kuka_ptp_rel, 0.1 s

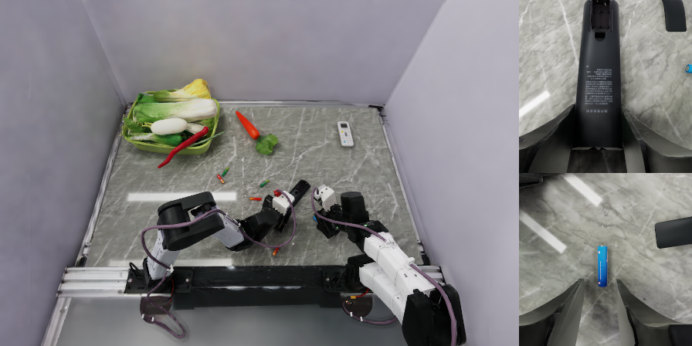R joints 12 47 15 -20 -18 -21, 189 -222 26, 51 44 -74, 66 -75 1, 36. L joints -67 116 42 50 -26 -10, 240 -88 18, 73 -59 -34, -63 -78 0, 47. Camera -181 20 953, 52 -3 -85, -1 -100 2

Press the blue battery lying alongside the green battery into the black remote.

R: PTP_REL {A1 0.11, A2 0.10, A3 -0.02, A4 0.07, A5 0.07, A6 0.09}
R: GRIP(36.5)
L: GRIP(1.8)
